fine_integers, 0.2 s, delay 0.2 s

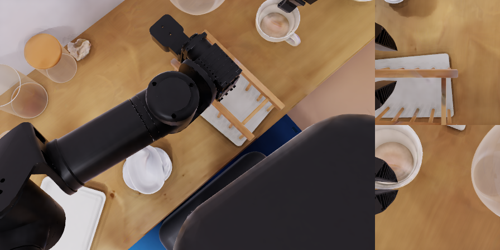R 333 -424 106, 19 9 -98, 43 -90 0, 10. L 288 -118 134, 5 -1 -100, 8 -100 2, 45. Camera 159 24 887, 12 -9 -99, -63 -78 0
33300,-42389,10588,-30021,-6704,-3155,1029,28763,-11823,13365,31225,1203,810,4537

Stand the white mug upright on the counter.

33734,-42940,9945,-30029,-6570,-3166,0,27828,-12586,12765,31439,1609,220,4465
